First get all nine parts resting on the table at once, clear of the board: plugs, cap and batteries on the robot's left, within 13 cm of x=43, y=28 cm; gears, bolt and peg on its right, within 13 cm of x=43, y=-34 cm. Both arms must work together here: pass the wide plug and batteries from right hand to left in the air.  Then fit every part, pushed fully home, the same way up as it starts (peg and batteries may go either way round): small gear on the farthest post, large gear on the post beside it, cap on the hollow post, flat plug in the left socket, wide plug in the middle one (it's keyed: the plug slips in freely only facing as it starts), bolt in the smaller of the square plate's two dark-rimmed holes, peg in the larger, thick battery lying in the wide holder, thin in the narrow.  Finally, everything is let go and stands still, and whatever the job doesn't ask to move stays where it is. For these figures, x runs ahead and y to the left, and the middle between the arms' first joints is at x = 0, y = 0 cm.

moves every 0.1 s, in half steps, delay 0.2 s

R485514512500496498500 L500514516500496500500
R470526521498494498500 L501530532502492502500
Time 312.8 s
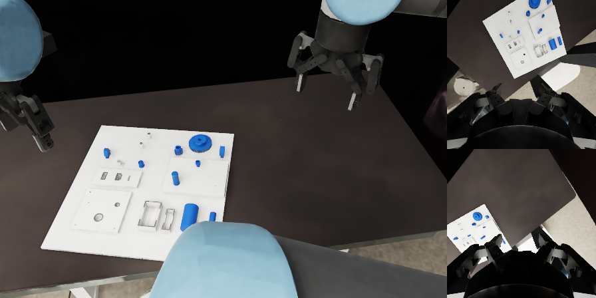C547 R546599371499600501584501445085 L422601351499600496584499446085

R434560545498486498500 L501566568502484502500
R410582562498482500500 L501594592502478500500
R389604574500478500500 L502616612500474500500
R387606576498478500500 L502622614500472500500
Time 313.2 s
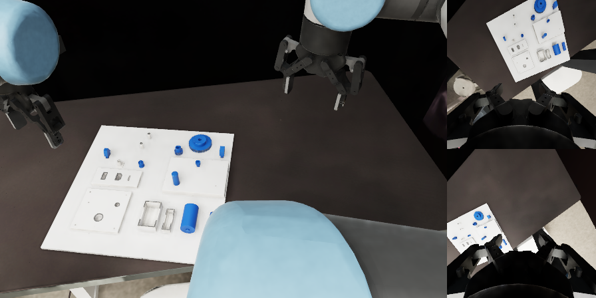C547 R539605377500600501587500450085 L422608359499600498587500451085

R389610574498478500500 L501624610500472500500
R389610574498476500500 L499628609500472500500
R391612572498476500500 L501630604500472500500
R391612572498476500500 L501632604500472500500
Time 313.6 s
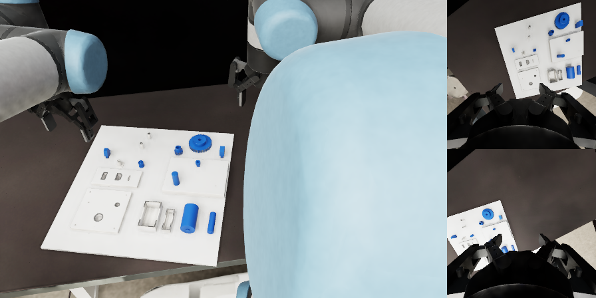C547 R519623391500600501593500462085 L422628380499600499594500467085

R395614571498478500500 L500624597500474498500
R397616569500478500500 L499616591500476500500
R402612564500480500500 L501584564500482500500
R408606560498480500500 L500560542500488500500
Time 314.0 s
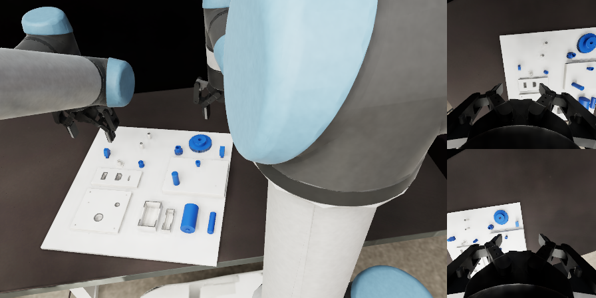C547 R500643404500600500597500476085 L423650399500600500598500483085

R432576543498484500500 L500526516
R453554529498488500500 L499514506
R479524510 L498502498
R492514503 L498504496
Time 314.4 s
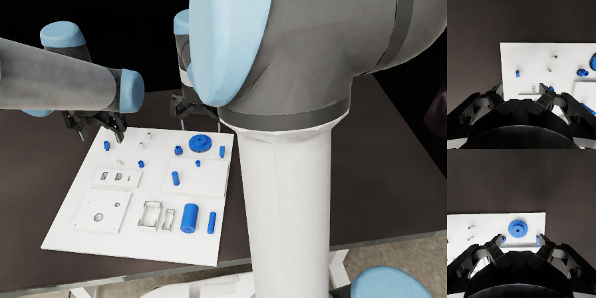C547 R485659414500600500599500487085 L423660407500600501599500489085

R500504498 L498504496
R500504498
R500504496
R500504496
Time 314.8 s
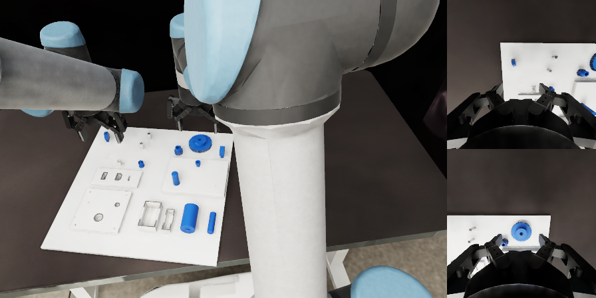C547 R483661416500600500599500489085 L423660407500600501599500489085

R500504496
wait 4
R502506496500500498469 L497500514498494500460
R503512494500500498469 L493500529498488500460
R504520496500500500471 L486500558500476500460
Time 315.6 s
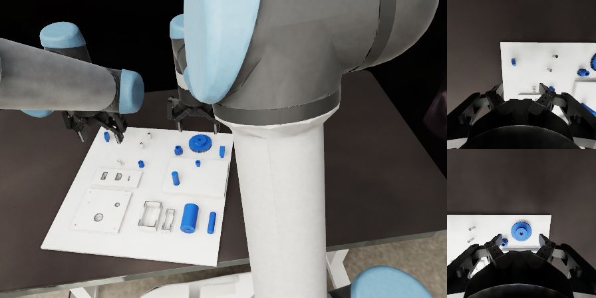C547 R483662415500600500599500489084 L423660406500600500599500490084

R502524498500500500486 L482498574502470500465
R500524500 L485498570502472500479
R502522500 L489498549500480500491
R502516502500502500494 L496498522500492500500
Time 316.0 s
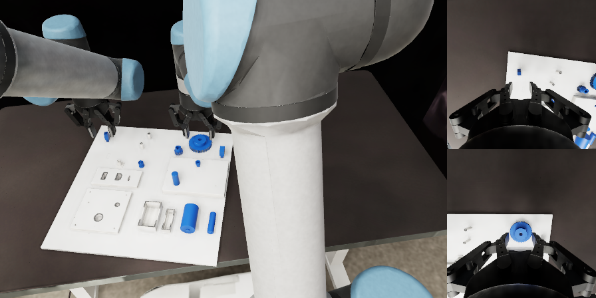C547 R484665414500600500599500489054 L420660416500600500600500504037

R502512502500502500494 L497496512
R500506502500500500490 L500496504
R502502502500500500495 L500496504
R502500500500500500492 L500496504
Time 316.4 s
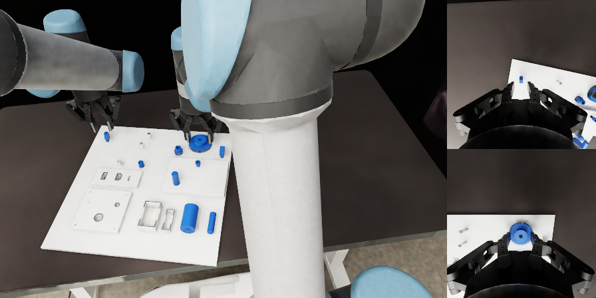C547 R484668414500600500599500489048 L419660420500600499600500510032

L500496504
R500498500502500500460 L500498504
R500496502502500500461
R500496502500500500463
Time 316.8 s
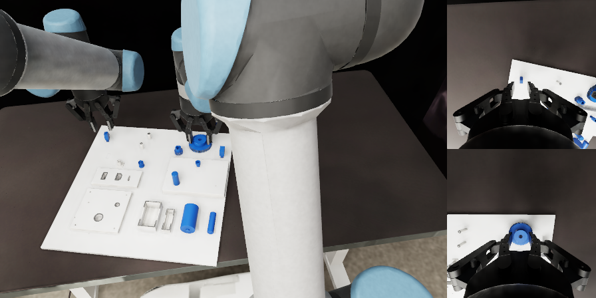C547 R484668414500600499599500489039 L419660420500600500600500510032

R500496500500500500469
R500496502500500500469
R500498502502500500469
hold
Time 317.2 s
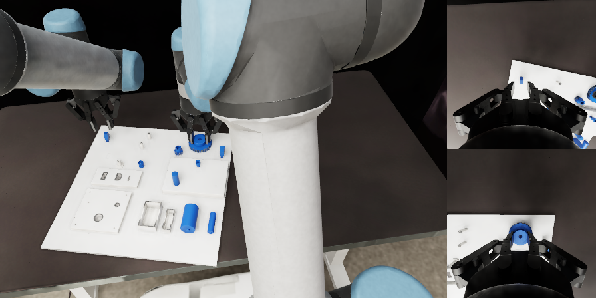C547 R484668414500600500599500489031 L419660420500600500600500510032

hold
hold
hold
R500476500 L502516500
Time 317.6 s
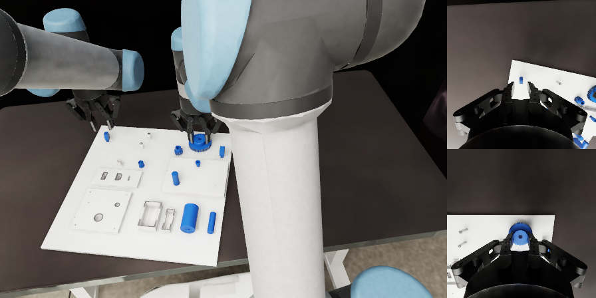C547 R484668415500600500599500489031 L419660420500600500600500510032

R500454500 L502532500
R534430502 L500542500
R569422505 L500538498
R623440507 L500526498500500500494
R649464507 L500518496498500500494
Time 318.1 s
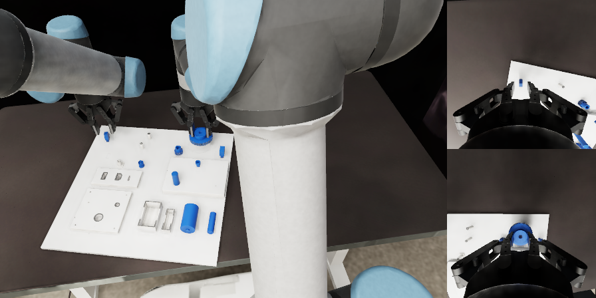C547 R487660415500600500599500489031 L419665421500600500600500510032

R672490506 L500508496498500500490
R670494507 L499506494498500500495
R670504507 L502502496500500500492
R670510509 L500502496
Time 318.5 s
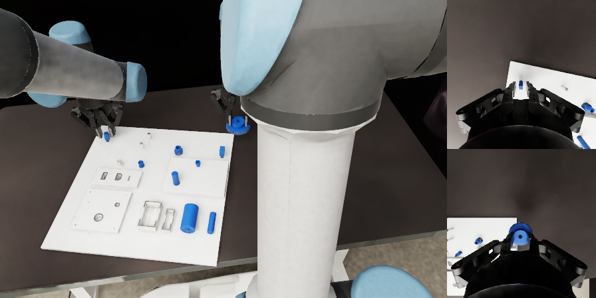C547 R513653416500600500599500489031 L419667421500600500600500510023

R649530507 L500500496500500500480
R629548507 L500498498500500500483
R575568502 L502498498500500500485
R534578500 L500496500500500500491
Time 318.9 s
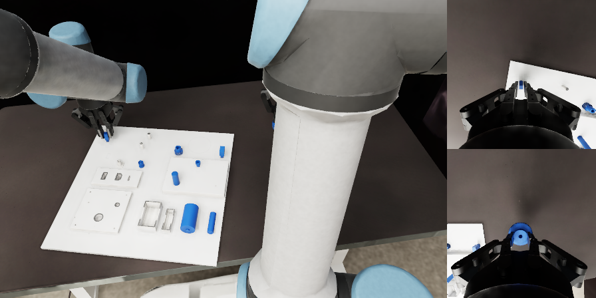C547 R542656417501600500599500489031 L419668421500600500600500510012

R500564498 L500496500500500500491
R500544496 L500498500500500500491
R500520498
R498510496
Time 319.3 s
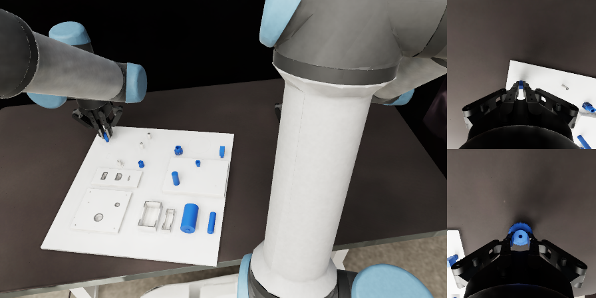C547 R549667418501600501599500489031 L419667420500600500600500510009

R498504498
R498504498
R500504498
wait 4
R500500500498500500515 L500482500
R500500500498500500515 L500464498
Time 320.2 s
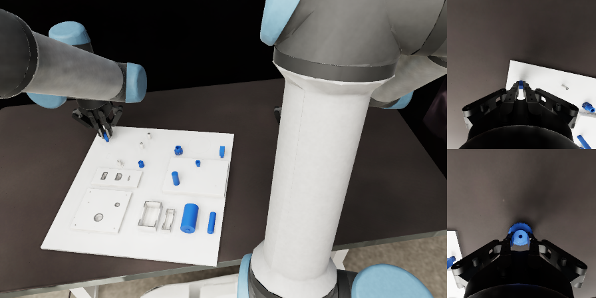C547 R549669418500600500599500489031 L419667421500600500600500510009

R500500500500500500515 L466456467500506500491
R500500500500500500509 L435462434500512500491
R500480500 L404476403500516500491
R500460502 L399484396500516500491
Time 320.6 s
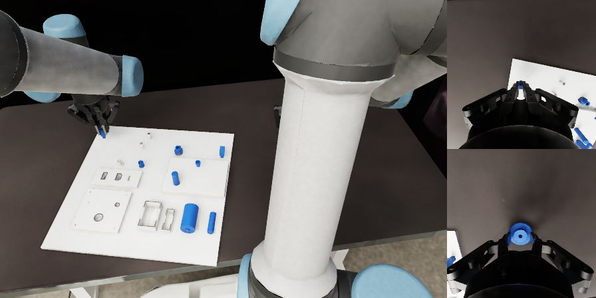C547 R549669417500600500599500489046 L417662417500600500600500508009

R490428497 L392498390500516500491
R481410492 L392504392500518500491
R434422469502500500492 L397516396500516500491
R395450453502502500492 L403522401500516500491
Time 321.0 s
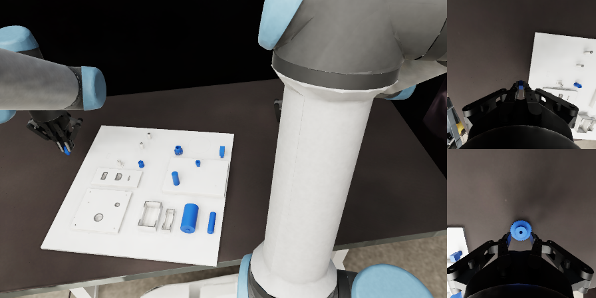C547 R548662417500600499599500489046 L399659399500600500600500498009

R361476436502500500493 L437536434500510500491
R361482436 L466546465500506500491
R362486432 L491542491
R362490432 L495534492
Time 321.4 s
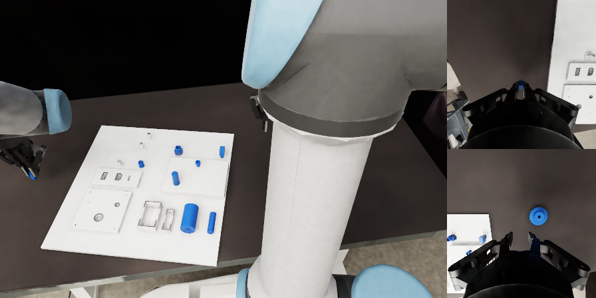C547 R529653408500600500599500489038 L384663384500600500599500489009

R360494430 L498520496
R360500430 L498514496
R360504430 L498508496
R362508430 L498506496
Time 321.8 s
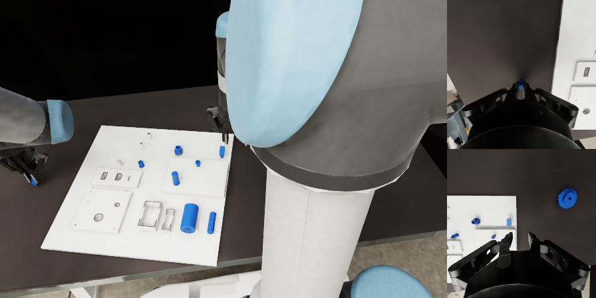C547 R505652396500600500599500489038 L383668384500600500599500489009

R373508437 L500506496
R384508444 L500506498
R418506462 L500504498
R441504476
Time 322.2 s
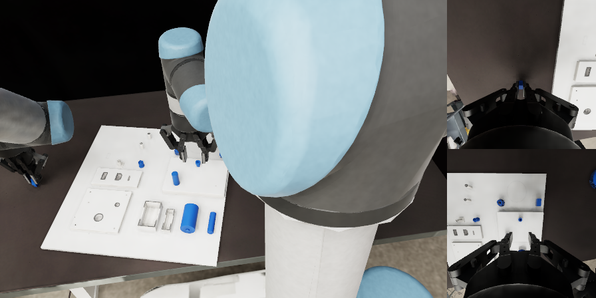C547 R481653384500600500599500489038 L383668383500600500599500489009

R475500491
R488498497
hold
hold
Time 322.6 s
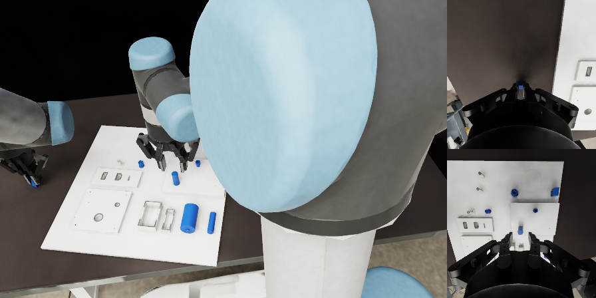C547 R471654380500600500599500489038 L383669383500600500599500489009

hold
R500510502 L500500500500500500515
R500522502 L500500500500500500515
R500540502 L500500500500500500515
R500548500 L500498500500500500505
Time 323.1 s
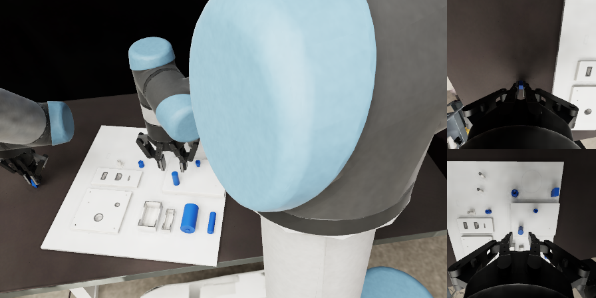C547 R471655380500600500599500489038 L383669383500600500599500489014

R502542498 L500476500
R502532498 L500454500
R502518498500502500494 L500440502
R502514498500502500494 L500444504
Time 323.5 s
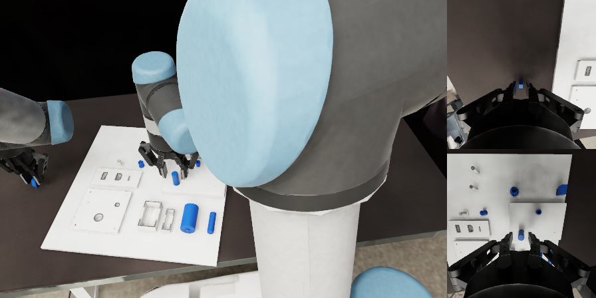C547 R471662380500600500599500489038 L383667383500600499599500489024

R502508498500500500489 L500464504
R502506498498500498495 L498480504
R502504498498500498491 L500494504
R502504498 L500494504
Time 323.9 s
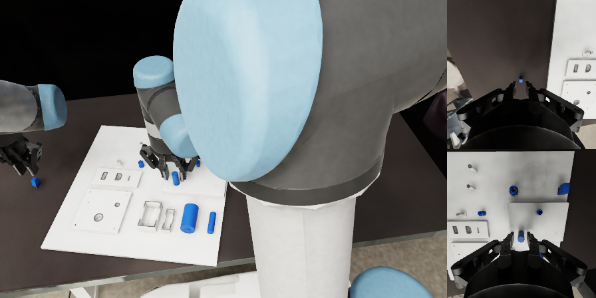C547 R471664380500600501599500489029 L383660383500600499599500489024

R502502498500500500474 L500494504
R502500498500500500478 L500494502
R502498498500500500479 L500496502
R500498500500500500485
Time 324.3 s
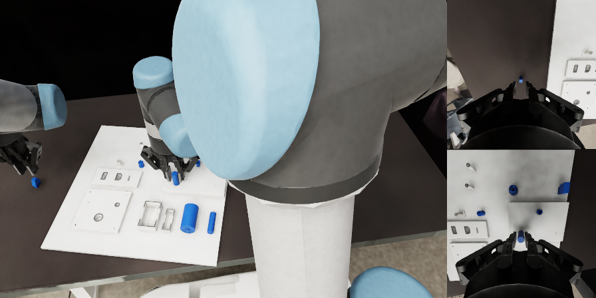C547 R471664380500600500599500488018 L383659383500600499599500489024

R500498500500500500485
R500498500500500500485
R500484500
R500468500
R500450500
R498442502
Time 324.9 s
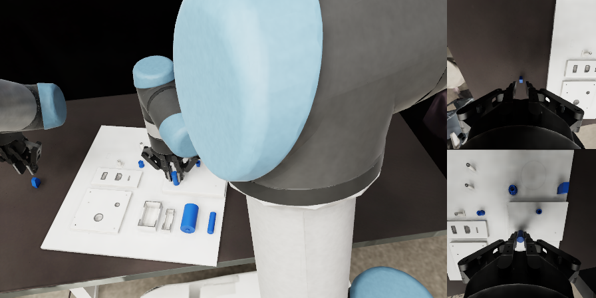C547 R471663380501600500599499488015 L383659383500600500599500489024

R524428504 L521498506500500500511
R551420505 L541496510500500500511
R605436507 L592492519500500500510
R636462508 L627492523
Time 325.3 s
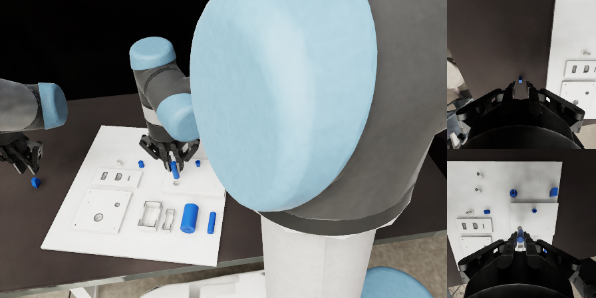C547 R474652380501600500599499488015 L385659384500600500599500489030

R662484509 L658494528
R662490509 L660498528
R664498509 L662506528
R664502507 L660512528
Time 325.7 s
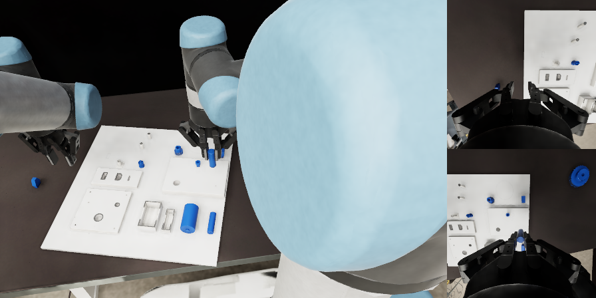C547 R497646381501600500599499488015 L407657389500600500599500489035

R660512508 L650520529
R656520508 L640522528
R615550506 L601520520
R577574502 L568514513
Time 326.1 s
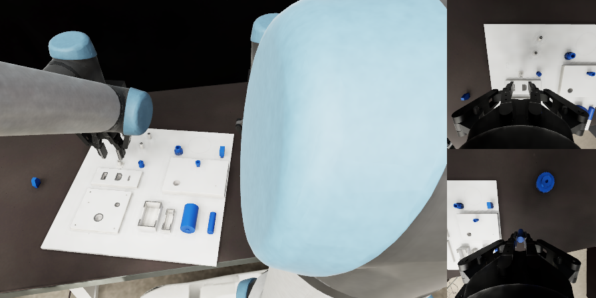C547 R526647383500600500599500488015 L435659394500600500599500489035

R530586501 L527510505
R512580501 L512506503
R500556500 L500504500
R500538498 L500504500
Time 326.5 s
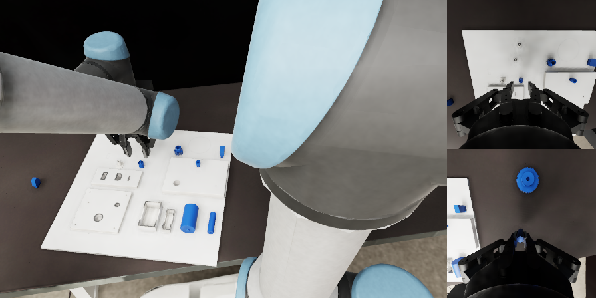C547 R540659383500600500599500488015 L447660396500600500599500489035

R500516498 L500504500
R500508500 L500504500
hold
hold
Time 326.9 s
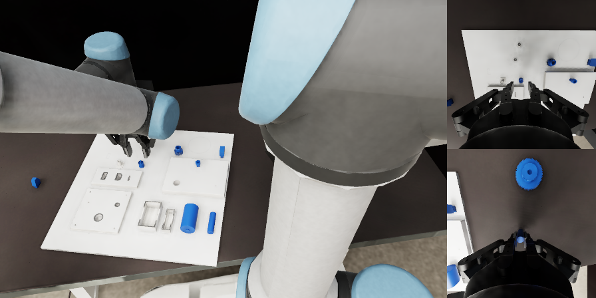C547 R540665383500600500599500488015 L447660396500600500599500489035

hold
R500500500500498500519 L500520500
R500500500500498500519 L500536500
R500500500500500500519 L500544500
R500500500500500500510 L500538498
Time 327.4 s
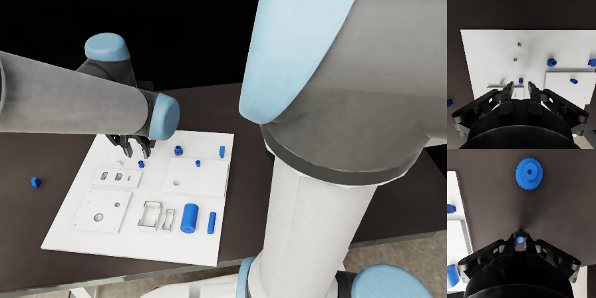C547 R540665383500600500599500489020 L447662396500600500599500489035

R500478500 L498526496500500500494
R500458500 L498518496500500500494
R468440525490500501500 L498508496500500500490
R437438551478500502500 L498506496498500500495
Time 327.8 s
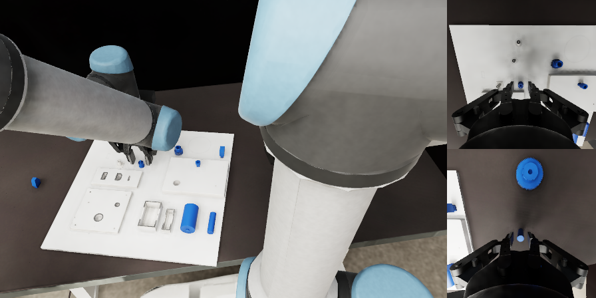C547 R540664383500600500599500489034 L447668397500600500599500489032

R400452583464498504500 L498504496498500500492
R387468592458498504500 L498504496
R376490601454496505500 L498502496500500500476
R376498601454496505500 L498498496500500500479
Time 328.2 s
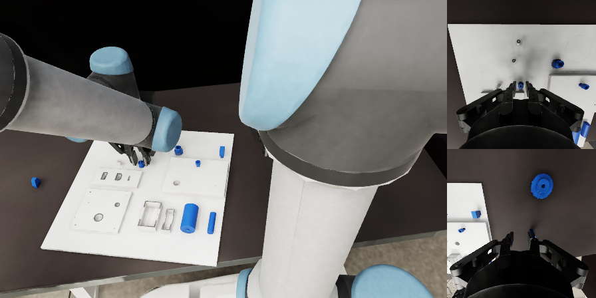C547 R528654393499599485599500490034 L447669397500600500599500489022

R385512592456496505500 L500498498500500500482
R392520584460498502500 L500498498500500500488
R430530543474500501500 L500498500500500500488
R463534512488500501500 L500498500500500500488
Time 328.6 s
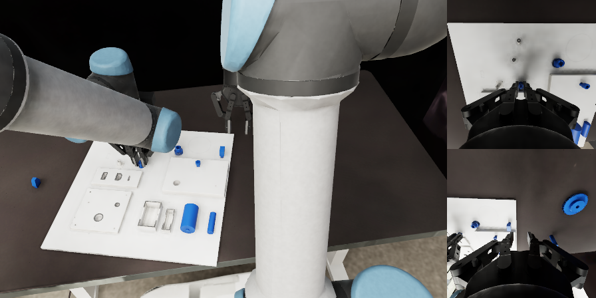C547 R507654410497591458600500492034 L447669396500600500599500489012

R491522491
R496510496
hold
hold
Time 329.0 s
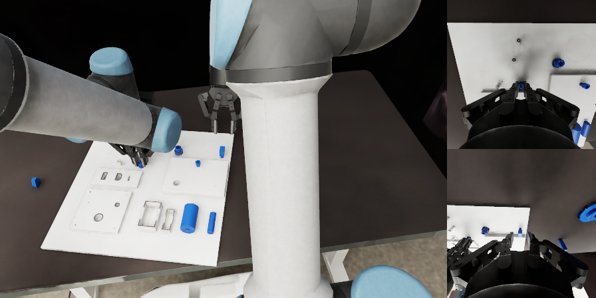C547 R500659413496587450600500492034 L447669396500600500599500489012

hold
R497512492 L500478500
R497524486 L500458500
R496540476500502498500 L461438494
R497546472500504498500 L424434488
R498540476 L375450479
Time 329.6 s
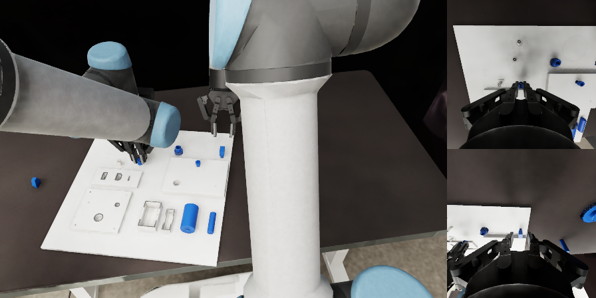C547 R499661412496587450600500492034 L446664396500600500599500489012

R498530482 L355470475
R499516490500500500495 L338494470
R499512492498500500495 L338504470
R500506496500500500490 L352526471
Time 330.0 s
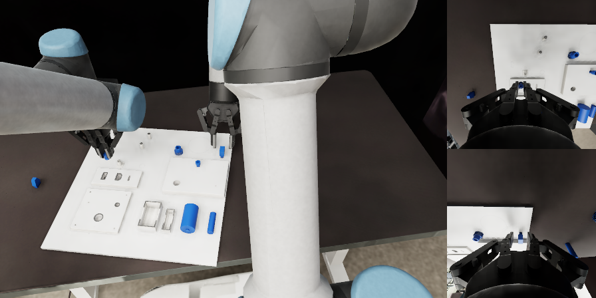C547 R499668408496587451600499491034 L425656393500600500599500489012

R500504498500500500494 L369540473
R500500500500500500491 L422562482
L463570492
R500496502500500500477 L498560498
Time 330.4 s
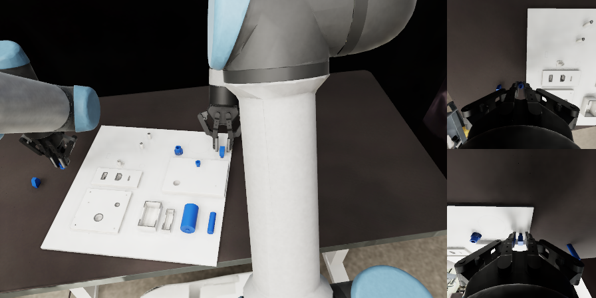C547 R499669407496587450600499491023 L399660388500600500599500489012

R500496502500500500481 L500542498
R500496500500500500483 L500522496
R500498500500500500488 L500514496
R500498500500500500488 L500506496
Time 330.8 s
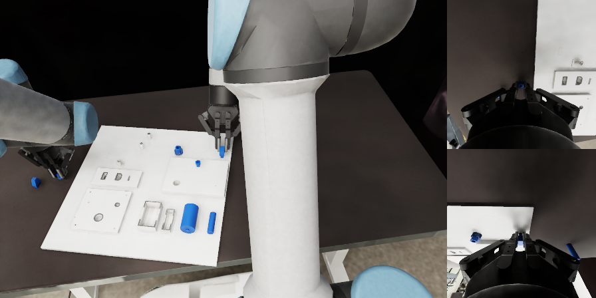C547 R499669408496587450600499491012 L397669388500600501599500489012

R500498502500500500488 L502506496
L502506498
L500504498
hold
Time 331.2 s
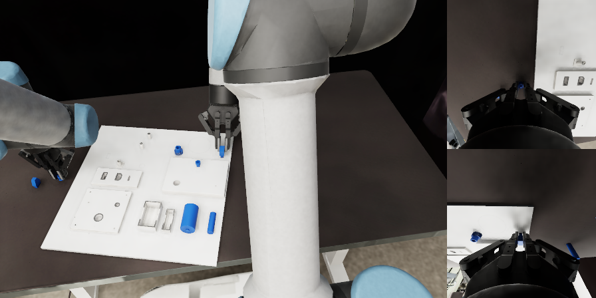C547 R499668408496586450600499491012 L397670387500600500599500489012

hold
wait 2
R500480500 L500500500500500500515
R500458500 L500500500500500500515
R476430482500514500490 L500500500500500500515
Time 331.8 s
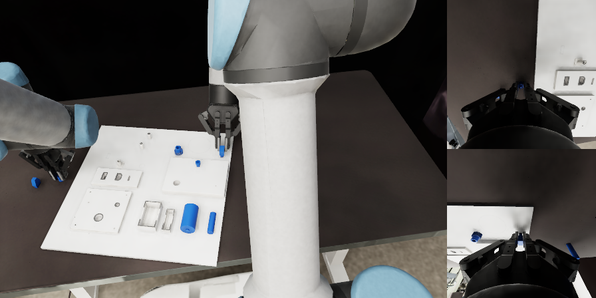C547 R499668408496586450600499491012 L397670387500600500599500489012

R450418467500528500490 L500500500500500500506
R407434437500552500490 L500482500
R383456420500566500490 L500462500
R374478408500572500490 L536436496508510499507
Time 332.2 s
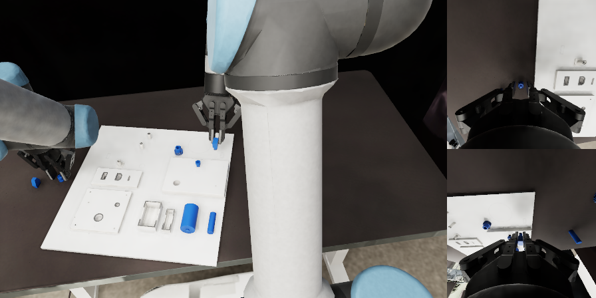C547 R494657404490586451598499480012 L397670387500600500599500489027

R381480416500568500490 L571422491518520498507
R415486438500548500490 L615422484530534495506
R441490458500532500490 L631430482533538493500
R476496480500514500490 L645442479535542488500
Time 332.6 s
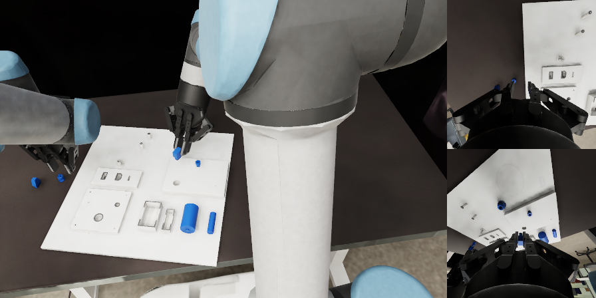C547 R473652390471587459581499442012 L405660386501600506598500481034

R489498489500506500490 L647446479535540486500
R500500496 L650454476533542485500
R500500496 L650460476532542483500
L640468475528538483500
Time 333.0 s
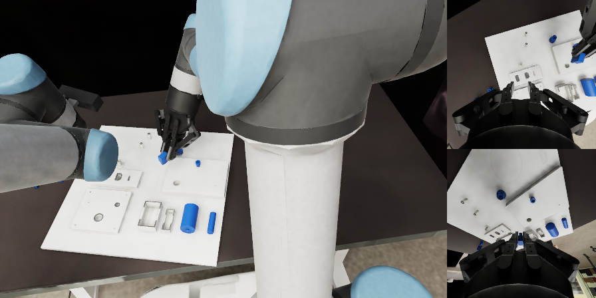C547 R468651386467587462575500434012 L430650382512596525591500458034

L628472477526534483500
L591480485517524488500
L563486489511518491500
L526492495506508495500
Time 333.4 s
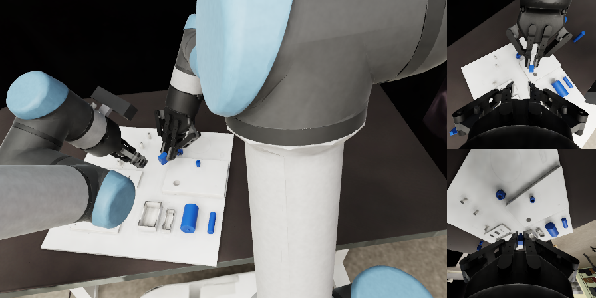C547 R468651386467587462575499434012 L454645378528589536579500438034

L512496497
hold
hold
hold
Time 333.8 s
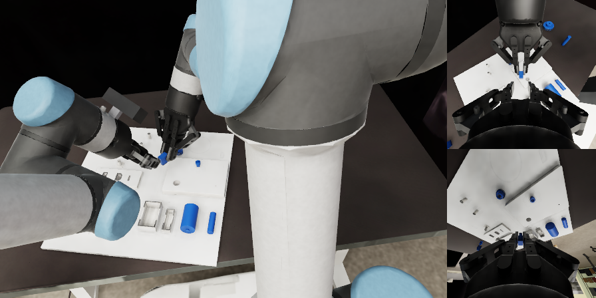C547 R468651386467587462575499434012 L460643377533587537575500434034

L507516507
L514532515
L518542518
L516538516
L509526511500500500495
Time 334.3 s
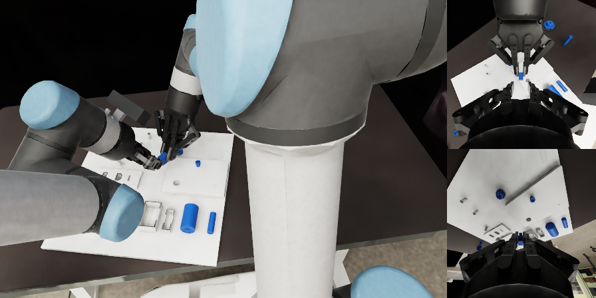C547 R468651386467587462575499434012 L461647379533587538575500434034

L505516508500498500495
L500504504500498500490
L500502502500500500494
L500502500500500500491
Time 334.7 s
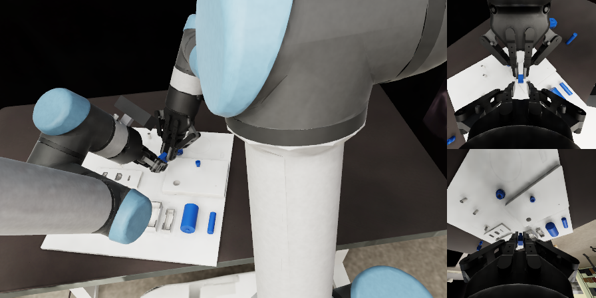C547 R468651386467587462575499434012 L463651380533586538575500434029

hold
L500500500500500500477
L500500500500500500481
L500500500500500500483
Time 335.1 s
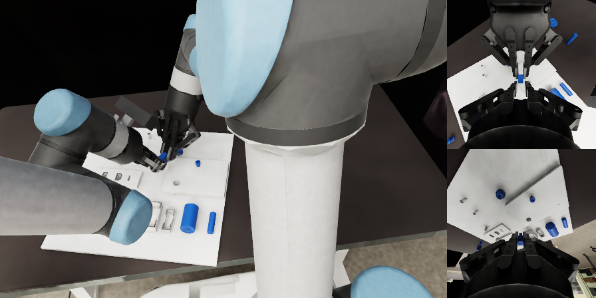C547 R468651386467587462575499434012 L463651380533586538575500434018

L500500500500500500489
L500500500500500500489
L500500500500500500489
R500500500500500500533
